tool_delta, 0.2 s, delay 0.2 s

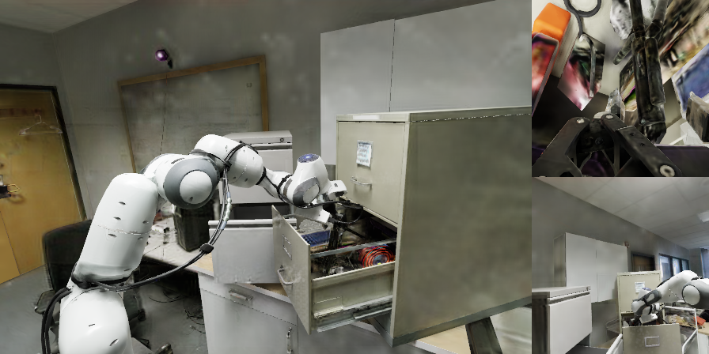R 242 448 937, 33 89 31, -69 0 73, 65. Camera 784, -1 23 97, 100 5 0

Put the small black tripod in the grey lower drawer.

R489500522500497499499
